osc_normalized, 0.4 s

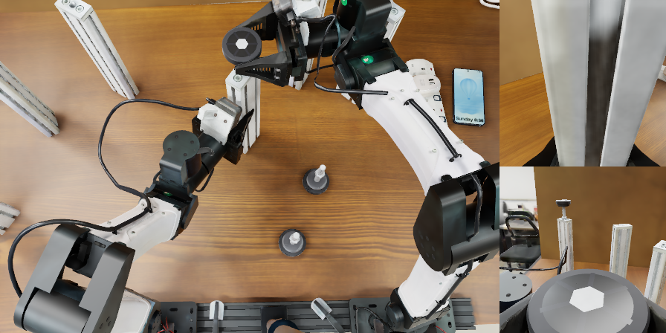R 385 50 370, -16 99 1, 99 16 0, 57. L 381 50 177, 80 -57 -19, -58 -81 0, 30. Camera 28 32 911, 31 1 -95, -2 -100 -2

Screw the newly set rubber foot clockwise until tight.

[0.036, -0.063, -0.001, -0.013, -0.008, -0.778, 0.06, 0.002, 0.003, -0.012, 0.009, 0.012, 0.005, 0.70]
